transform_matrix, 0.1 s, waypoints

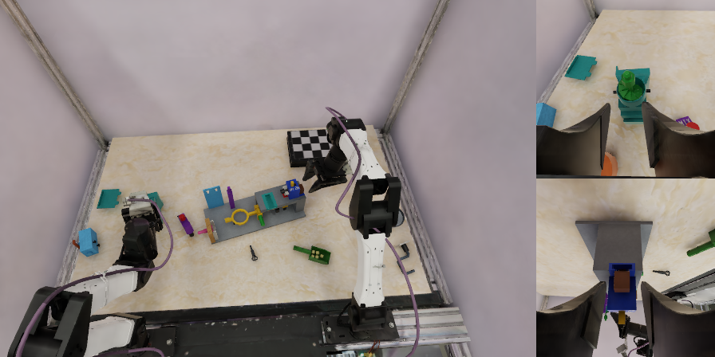R 421 -216 130, -5 27 -96, -97 -24 -1, 46. L 351 311 132, 94 28 -21, 26 -96 -12, 43. Camera -131 -43 983, 56 -3 -83, -6 -100 0
right matrix: 0.234 -0.971 -0.052 0.421 -0.933 -0.239 0.268 -0.216 -0.273 -0.014 -0.962 0.130; gripper: 0.046
left matrix: 0.231 0.262 0.937 0.351 -0.059 -0.957 0.283 0.311 0.971 -0.120 -0.205 0.132; gripper: 0.043

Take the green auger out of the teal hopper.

right matrix: 0.230 -0.972 -0.046 0.421 -0.934 -0.234 0.269 -0.216 -0.272 -0.019 -0.962 0.130; gripper: 0.047
left matrix: 0.187 0.265 0.946 0.372 -0.044 -0.960 0.277 0.313 0.981 -0.093 -0.167 0.147
